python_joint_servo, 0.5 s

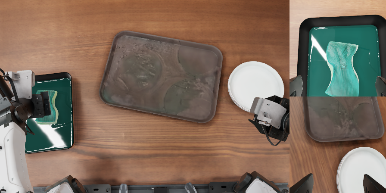R joints -38 65 50 -67 -42 -109, 218 -274 175, 48 47 -74, 87 -36 34, 56. L joints 29 72 46 -34 8 23, 282 375 132, 51 10 -85, 8 -99 -7, 79. Camera 27 29 915, 31 1 -95, -2 -100 -2
right.servo_j([-0.657, 1.131, 0.867, -1.174, -0.729, -1.904])
right.gripper.move(0.056)
left.servo_j([0.498, 1.248, 0.801, -0.589, 0.141, 0.399])
left.gripper.move(0.079)

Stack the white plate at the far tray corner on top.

right.servo_j([-0.666, 1.129, 0.900, -1.180, -0.732, -1.906])
right.gripper.move(0.057)
left.servo_j([0.498, 1.249, 0.805, -0.592, 0.151, 0.402])
left.gripper.move(0.080)
